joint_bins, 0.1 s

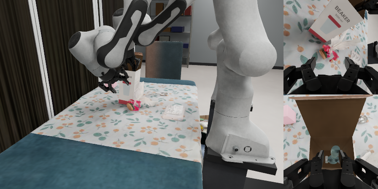R joints -88 -32 113 -118 3 123 71, 512 -47 196, 8 -46 -89, -100 -1 -9, 33. L joints 16 16 -15 -126 -44 118 42, 486 126 151, -19 -68 -71, -76 -35 54, 65. Camera 70 931 437, 33 -88 -34, -93 -36 0

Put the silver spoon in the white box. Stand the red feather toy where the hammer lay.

142 135 114 123 125 128 132 102 127 126 127 127 133 131 128 195
